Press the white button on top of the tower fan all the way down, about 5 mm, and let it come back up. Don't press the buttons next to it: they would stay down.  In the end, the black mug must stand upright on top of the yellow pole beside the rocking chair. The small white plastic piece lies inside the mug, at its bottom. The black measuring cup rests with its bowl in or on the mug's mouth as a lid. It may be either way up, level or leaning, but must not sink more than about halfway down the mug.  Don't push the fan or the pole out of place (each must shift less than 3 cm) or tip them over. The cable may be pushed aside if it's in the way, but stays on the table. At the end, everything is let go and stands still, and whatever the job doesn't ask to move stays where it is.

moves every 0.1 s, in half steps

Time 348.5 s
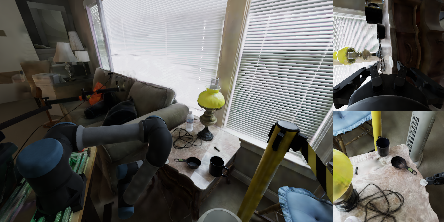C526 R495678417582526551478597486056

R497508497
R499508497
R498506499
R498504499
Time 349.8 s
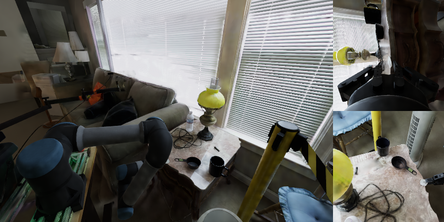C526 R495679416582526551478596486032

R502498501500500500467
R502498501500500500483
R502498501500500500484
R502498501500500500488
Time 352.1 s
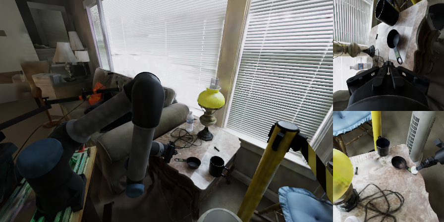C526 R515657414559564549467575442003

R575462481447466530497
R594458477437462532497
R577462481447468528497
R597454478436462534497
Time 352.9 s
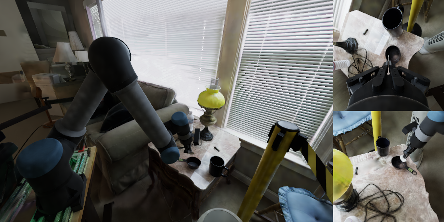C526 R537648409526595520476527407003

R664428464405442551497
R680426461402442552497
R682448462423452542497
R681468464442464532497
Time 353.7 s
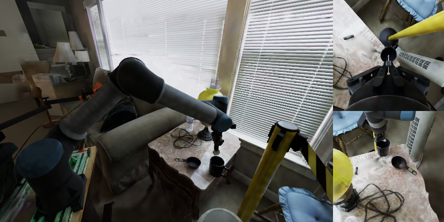C526 R572639402501597477504477403003

R524512492
R513510494
R506510496
R503510497
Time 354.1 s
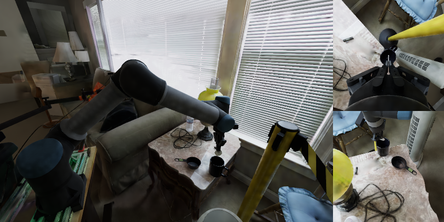C526 R574639402501597476504476403003

R503510497
R501508498
R500504500
hold
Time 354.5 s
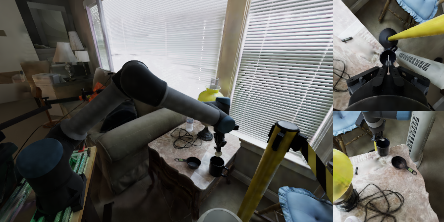C526 R575640401501597476504476403003

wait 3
R499512496
R499528491
R497552484
R497572480
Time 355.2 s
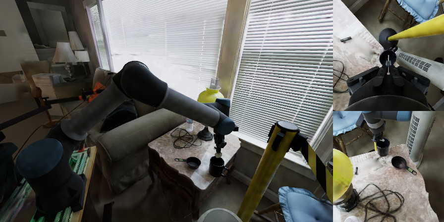C526 R575643401501597476504476403003

R496588475
R497596473
R497596473
R496594475
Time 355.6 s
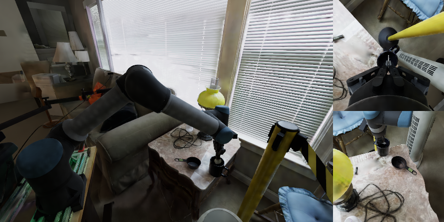C526 R575654398501597476504476403003

R497580478
R498566482
R498546487
R497530490
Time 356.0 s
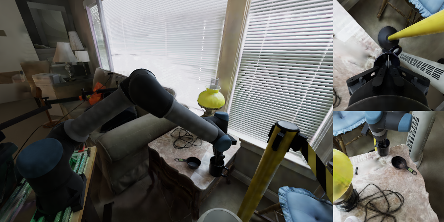C526 R575661396501597476504476403003

R498518495
R497510497
R497506497
R497504497
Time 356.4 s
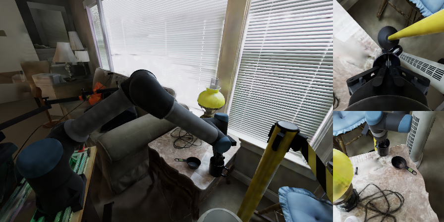C526 R575663396501597476504476403003

R499504497
hold
hold
hold
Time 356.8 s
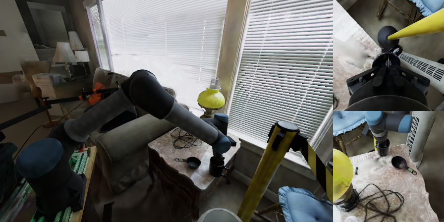C526 R574663395501597476504476403003

hold
hold
R500478506500500500522
R500458511500500500522
R498426523502498494522
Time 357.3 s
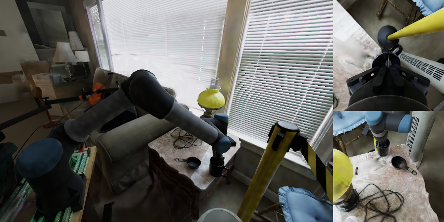C526 R574663395500597476505476403005

R498396533504498489522
R493408542516496468517
R485430548529494449500
R479454552539492433500
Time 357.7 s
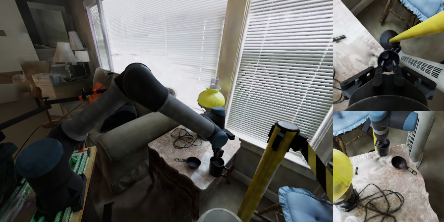C526 R573654399510598481504481402025

R474472554545490423500
R483490547540490431500
R491504537531492443500
R504518525521494461500
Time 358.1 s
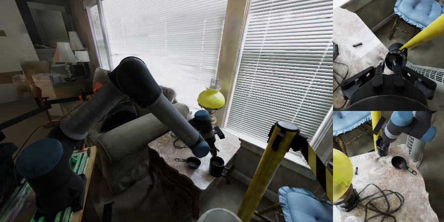C526 R571654404535594496504495400025

R515528516513496475500
R520538509507498488500
R521542506504500495500
R518532504
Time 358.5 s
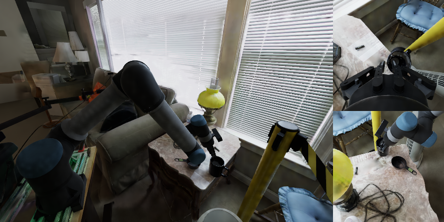C526 R572657406544590502505499400025

R514520503
R510510502
R506504502
R504500501
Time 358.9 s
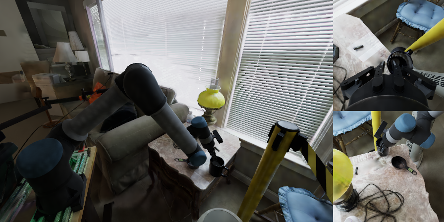C526 R574660406544590502505500400025

R504498501
hold
hold
hold
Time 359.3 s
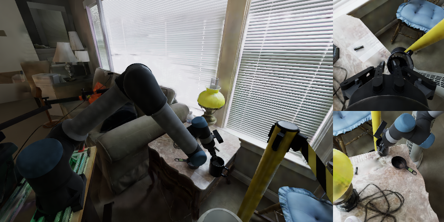C526 R574660406544590502505500400025

hold
hold
R498500499500500500475
R498500499500500500475
R498500499500500500475
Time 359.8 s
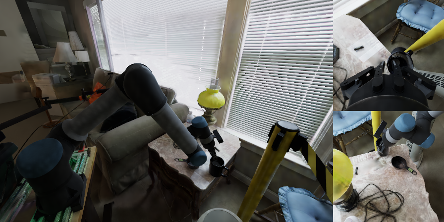C526 R574660406544590502504500400021

hold
R500498500500500500483
R500500500500500500492
R500500500500500500492
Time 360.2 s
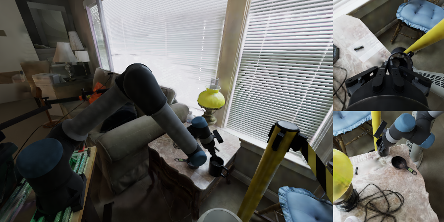C526 R574660406545590502504500400008

R500500500500500500492
R500500500
R500498500
R500500500
R500500500
R500480500
R500462500
R501420498
R501384496
R503346492
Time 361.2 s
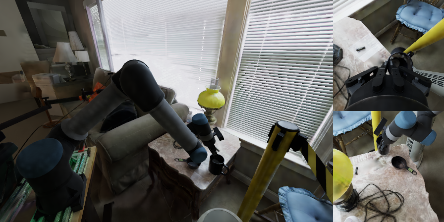C526 R574655406544590502504500400008

R503322486
R502302477499502497492
R500290470499504497492
R500282464499506497492
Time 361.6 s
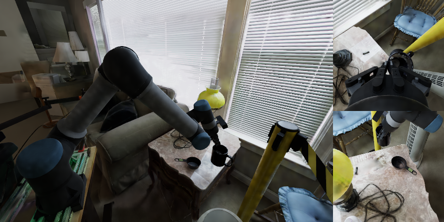C526 R574632404544590501504500400008

R500278460501506498492
R501276458501506498492
R501274458501506498492
R501272458501506498492
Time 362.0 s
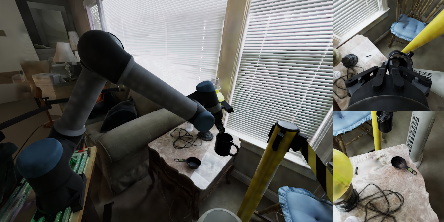C526 R574607399544590500501500400008

R501270458501506498492
R501270456501506498492
R502270454501506498492
R507272445499506497492
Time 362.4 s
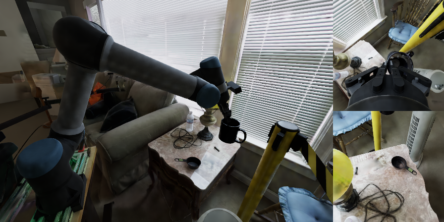C526 R574581394544590499498500400008

R510276438499506497492
R519284420
R526292405
R533316399
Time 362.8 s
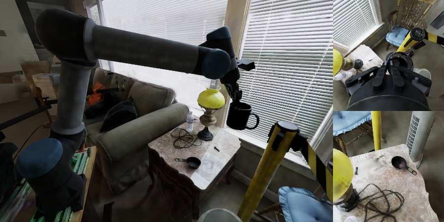C526 R576557385544590498496499400008

R536336396
R530372411
R524402428
R516432450
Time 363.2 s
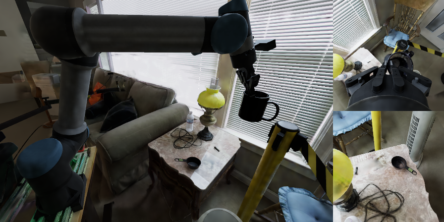C526 R580541374544590498496499400008

R510456472
R505472485
R505482493
R503486497
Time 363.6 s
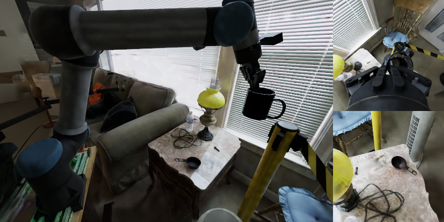C526 R580538371544590498496499400008

R503490499
R502492501
R502494501
hold
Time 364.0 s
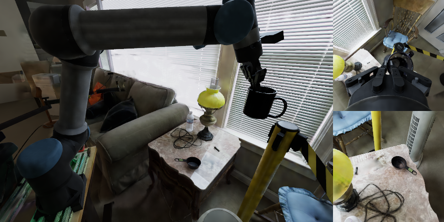C526 R581537371544590498496499400008

hold
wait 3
R515502495
R531502490
R565502479
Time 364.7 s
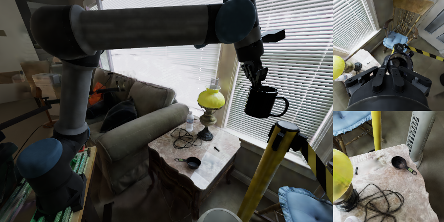C526 R582536371545589498496499400008

R594504470
R618504462
R632506459
R630512458
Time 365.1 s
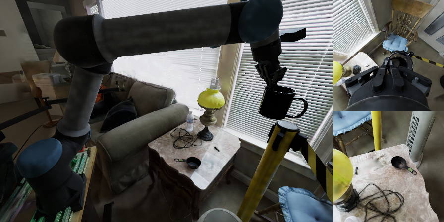C526 R595536367545589498496499400008

R623518460
R592532470
R561544480
R536546488
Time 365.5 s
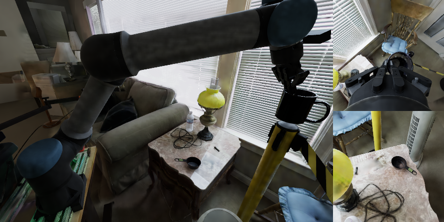C526 R607538363545589498496499400008

R519544494
R510538497
R505534498
R503528497
